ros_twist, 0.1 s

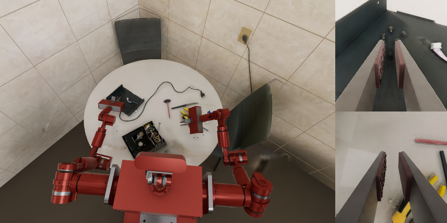R 470 -102 89, 20 54 -82, 94 13 31, 14. L 680 385 21, 84 -9 -53, -10 -100 1, 11. Camera -119 -17 1225, 51 2 -86, 7 -100 3

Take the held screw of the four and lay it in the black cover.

right_twist: {linear: {x: 0.000, y: 0.000, z: 0.000}, angular: {x: 0.00, y: 0.00, z: 0.00}}
right_gripper: {position: 0.015}
left_twist: {linear: {x: 0.000, y: 0.000, z: 0.000}, angular: {x: 0.00, y: 0.00, z: 0.00}}
left_gripper: {position: 0.020}
